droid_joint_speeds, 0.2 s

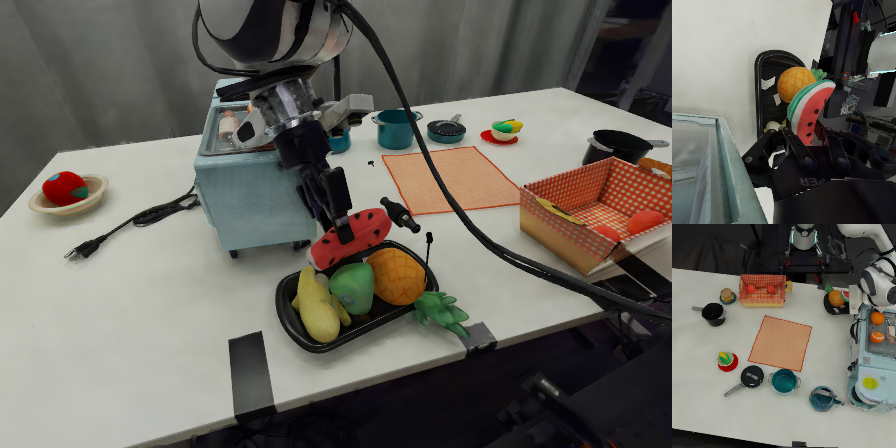R joints 2 47 28 -87 -11 95 -65, 478 242 119, -58 -13 -80, -80 -8 60, 44. Camera 139 386 437, 72 -30 -63, -40 -91 -3

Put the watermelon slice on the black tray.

[-0.41, -0.52, 0.23, -0.92, 0.12, 1.05, -0.20, 0.95]
